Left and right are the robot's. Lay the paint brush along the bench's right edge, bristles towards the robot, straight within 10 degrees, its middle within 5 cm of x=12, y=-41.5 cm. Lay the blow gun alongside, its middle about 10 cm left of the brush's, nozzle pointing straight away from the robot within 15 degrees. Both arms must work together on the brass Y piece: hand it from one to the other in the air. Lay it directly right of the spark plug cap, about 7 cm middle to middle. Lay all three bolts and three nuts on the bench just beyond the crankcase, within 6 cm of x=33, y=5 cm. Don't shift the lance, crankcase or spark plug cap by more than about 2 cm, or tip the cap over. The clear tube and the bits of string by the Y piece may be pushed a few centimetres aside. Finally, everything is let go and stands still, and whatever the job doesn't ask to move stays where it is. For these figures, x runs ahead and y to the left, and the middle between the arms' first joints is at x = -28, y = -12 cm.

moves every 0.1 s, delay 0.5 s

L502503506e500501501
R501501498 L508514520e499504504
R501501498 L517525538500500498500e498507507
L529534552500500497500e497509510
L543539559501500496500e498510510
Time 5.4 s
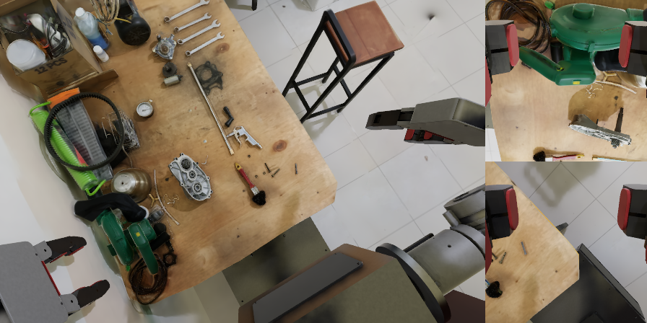C580 R606690308487596525595519474106e683591255 L398689215500600502449498586106e462586190

L553539559502499494500e498510509
L558535552503498492500e497509509
L553528539502498493500e497507507
L535517523501499495500e498504504
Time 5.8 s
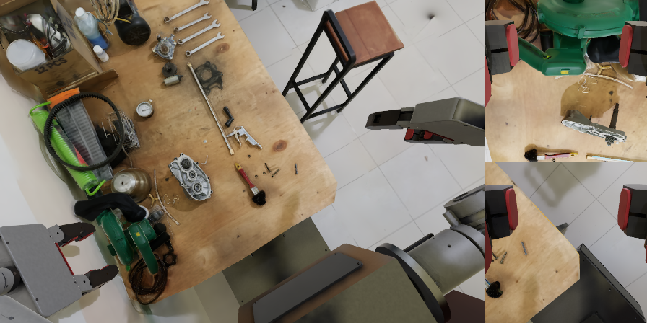C580 R606689308487596525595519474106e683591255 L405697229501600502448499586106e461588192

L514507508e499502502
L503503500
L502502499
L502502499
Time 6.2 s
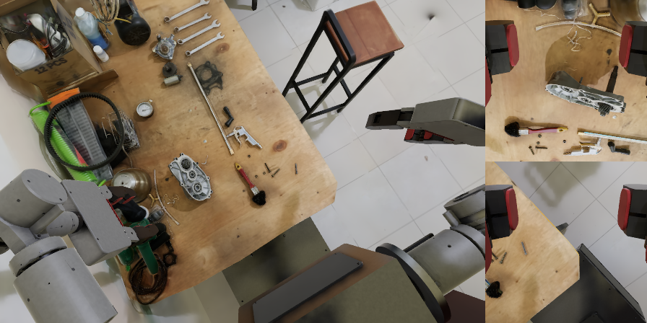C580 R606690308487596525595519474106e683591255 L427711252510599506446500584106e461591195

L501502499
L501502499
hold
hold
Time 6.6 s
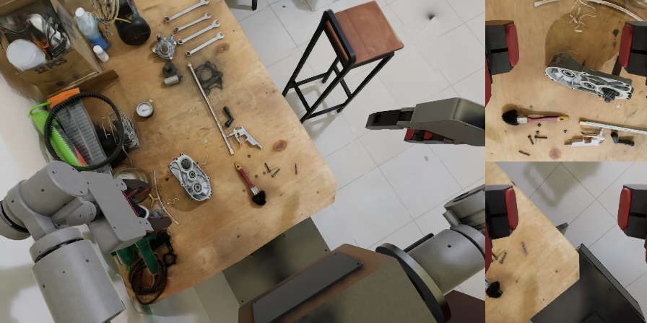C580 R606690308487596525595519474106e683591255 L431713254512599506446501584106e461593196

hold
L499504500499498501500e501502502
L496514501498493502500e501505505
L492526502497488503500e500509509
L491536503496484504500e500514513
L490541503496481505500e500516514
L492542502496481505500e500516514
L494538501497483504500e500516513
L496530500498487503500e500513510
L498519500499493502500e500508506
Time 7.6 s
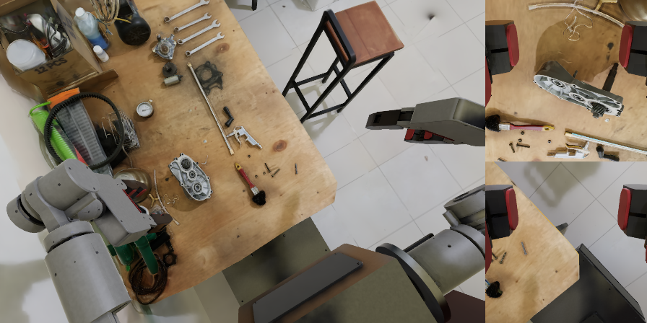C580 R606690308487596525595519474106e683591255 L428723255507600504432501574106e461596199

L499507500e500503502
hold
hold
hold
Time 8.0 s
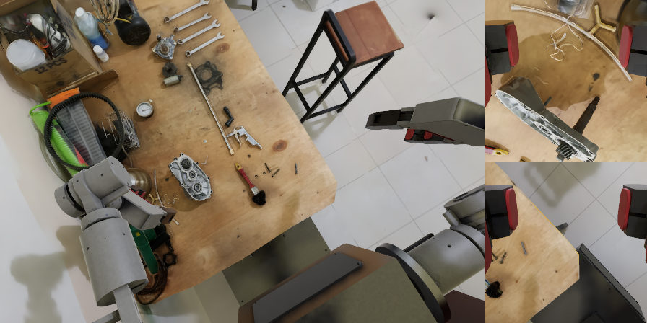C580 R606690308487596525595519474106e683591255 L425738256500600501416500554106e461601204

hold
L503516498e500504503
L508544491e500511507
L510549487e501511508
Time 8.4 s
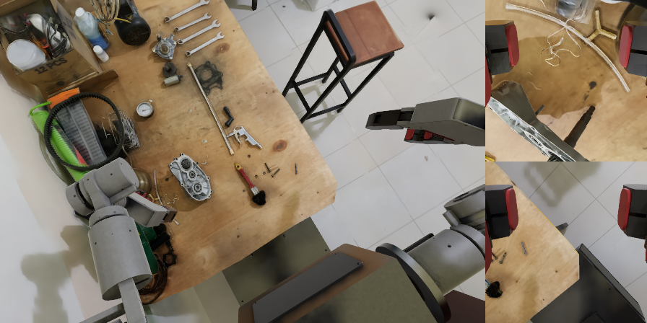C580 R606690308487596525595519474106e683591255 L425740256500600500415499553106e461603205

L506524493e500506504
L501504499
hold
hold
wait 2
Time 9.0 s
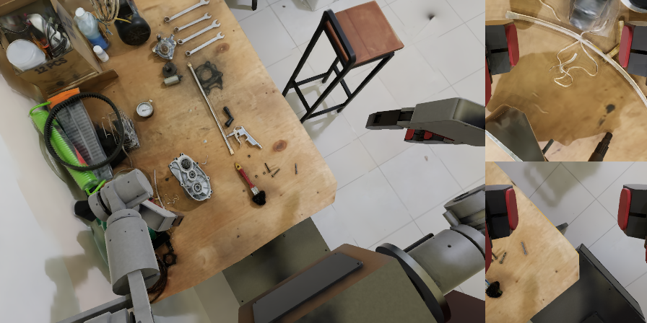C580 R606690308487596525595519474106e683591255 L429756251500600500415500553106e461606207

L500501500
L500502500
L500503500
L500503500
L500502500
L500503500
L500503500e504505503
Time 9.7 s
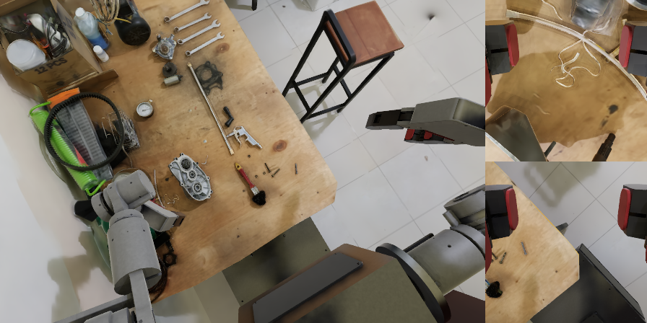C580 R606690308487596525595519474106e683591255 L428756252500600500415500553106e461606207

L501503500e504504502
L501502500
L500502500
L500503500
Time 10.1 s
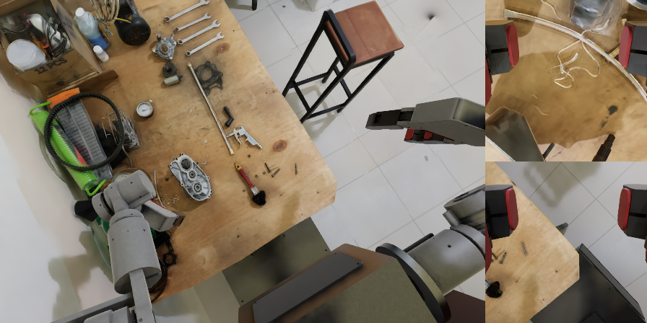C580 R606690308487596525595519474106e683591255 L428757252500600500415500553106e461607207

L500503500
L500503500
L500503500
L501502500
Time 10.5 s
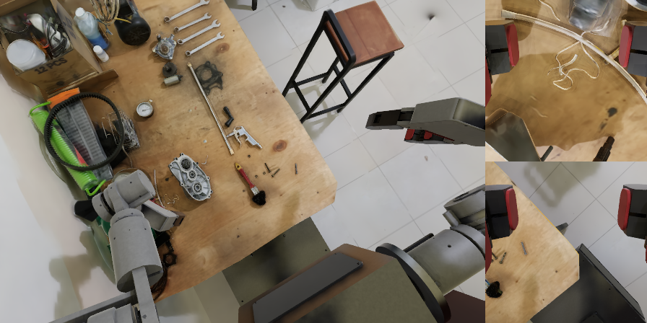C580 R606690308487596525595519474106e683591255 L428758252500600500415500553106e462607208

L501502500
L500503500
L500500500
L500500500
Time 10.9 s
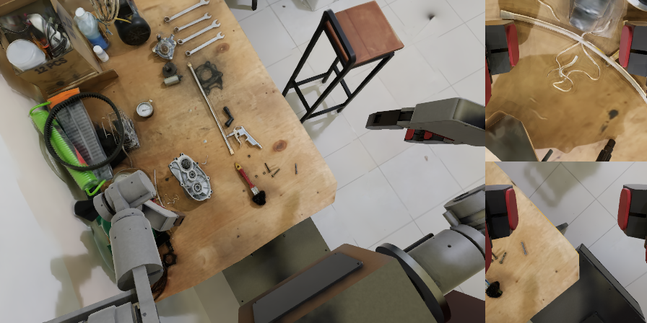C580 R606690308487596525595519474106e683591255 L428759252500600500415500553106e462608208

hold
hold
L500501500
L500502500
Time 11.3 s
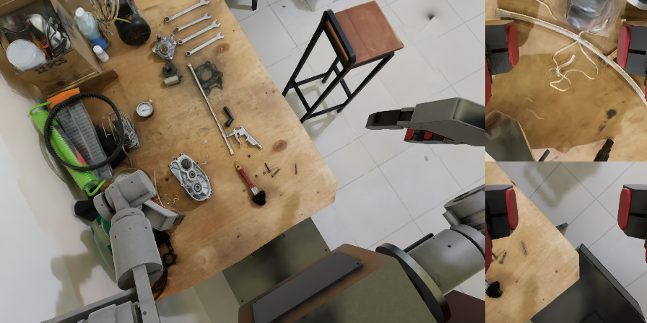C580 R606690308487596525595519474106e683591255 L427759253499600501415499553106e462608209

L500502500
L500502500
L502501501
L503501503
L504501505
L505500507
L506500509
L514505510e502510505
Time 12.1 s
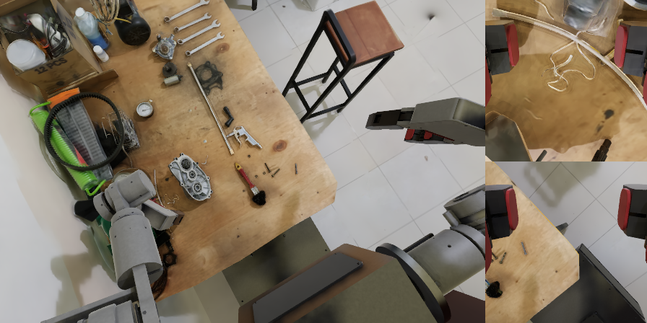C580 R606690308487596525595519474106e683591255 L427759253499600501415499552106e462609209

L507504507
L504502506
L505501506
L505500506
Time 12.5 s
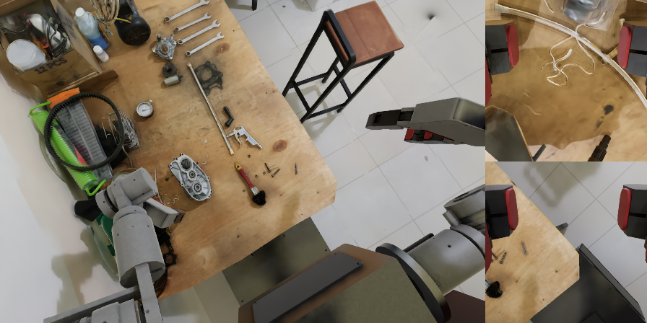C580 R606690308487596525595519474106e683591255 L428759255499600501415499552106e462610209

L504500505
L503501504500503500500
L503501504500504500500
L503500504500505500500
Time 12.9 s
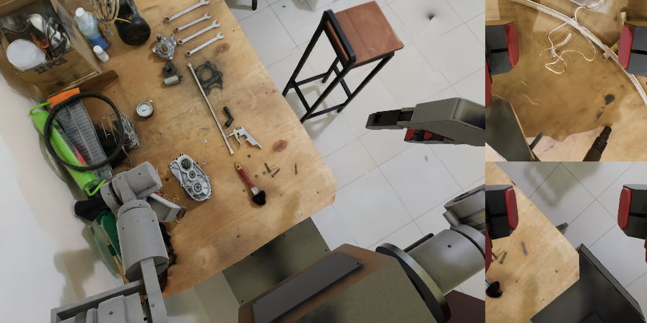C580 R606690308487596525595519474106e683591255 L430759259499600501415498552106e463612211

L502500504500504500500
L502501503499503499500
L502501503499504499500
L502500503500504500500
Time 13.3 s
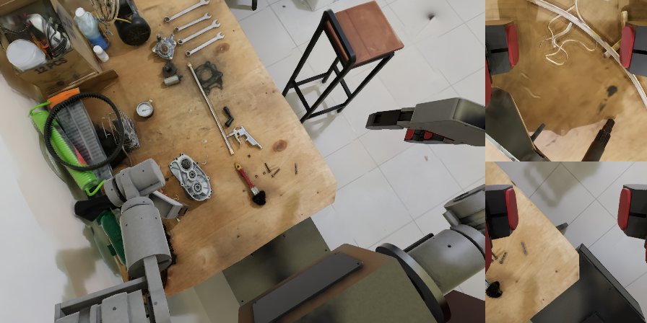C580 R606690308487596525595519474106e683591255 L431759261499600501416498554106e463613211

L502500502500503500500
L502501502500503500500
L502501502
L501500502
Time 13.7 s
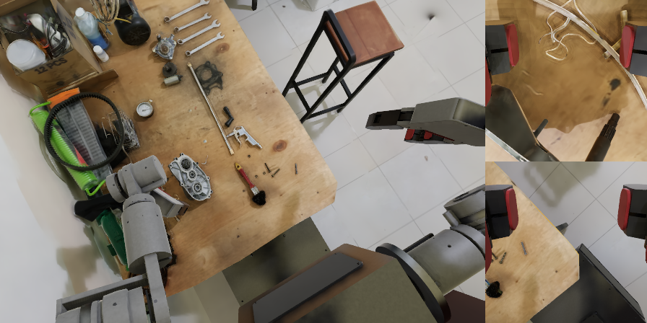C580 R606690308487596525595519474106e683591255 L431759263499600500419499559106e463614212

L501500501500502500500
L502501501500503499500
L502501502500503499500
L502501503e503503501
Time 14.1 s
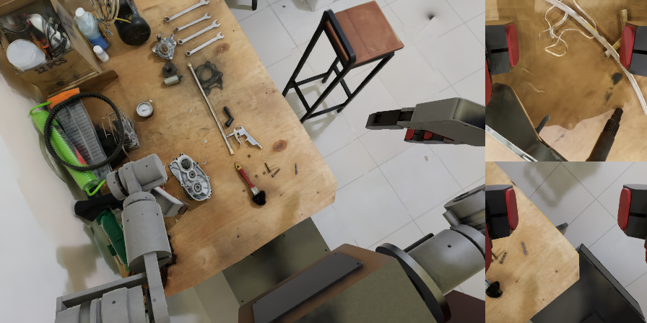C580 R606690308487596525595519474106e683591255 L432759263499600500421499562106e462615212

L501501503500502500500e504503501
L502500502500503500500
L502500502500503500500
L502501502
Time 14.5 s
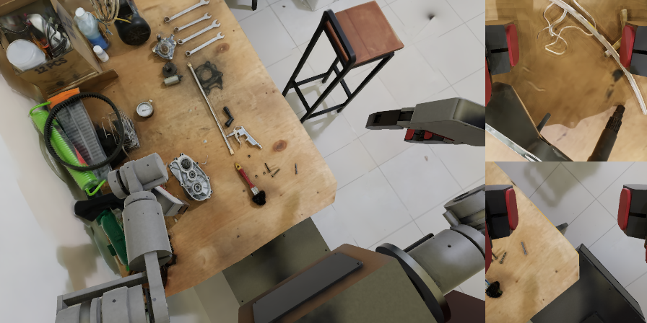C580 R606690308487596525595519474106e683591255 L432759264499600500423499564106e462615212

hold
hold
L500500500
hold
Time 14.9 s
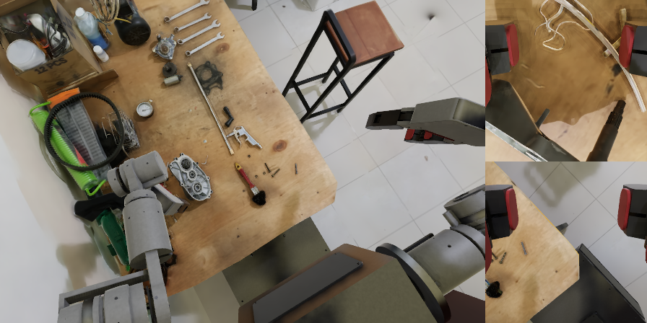C580 R606690308487596525595519474106e683591255 L433759265499600500425499566106e462616213

hold
L500500500
L500499500
L500498500
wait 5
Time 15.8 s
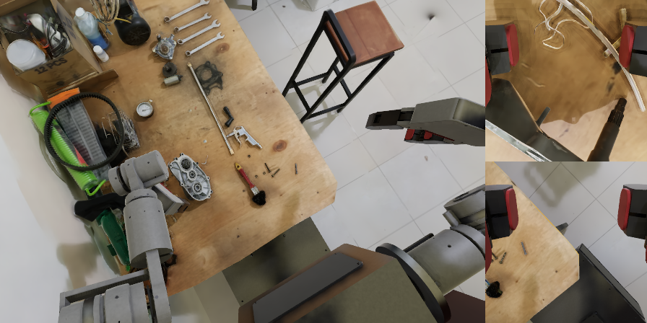C580 R606690308487596525595519474106e683591255 L433759266499600500426499567106e462617213

L500499499
L500497500
L500498500
L500499500500502500500
L501500502500506500500
L502500503500509500500
L502500503500510500500
L501500503500510500500
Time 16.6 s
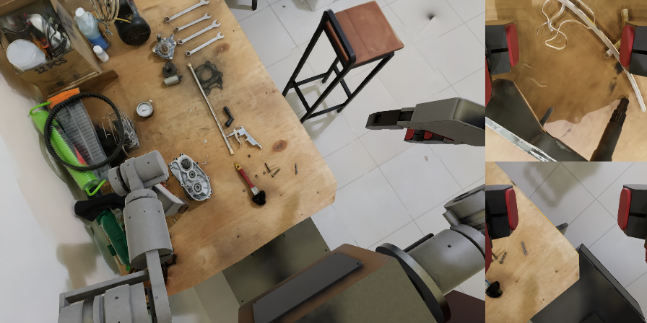C580 R606690308487596525595519474106e683591255 L433759265499600500426500567106e462616213

L503500504500506500500
L504500504e505504501
L502497502500502500500
L500493500
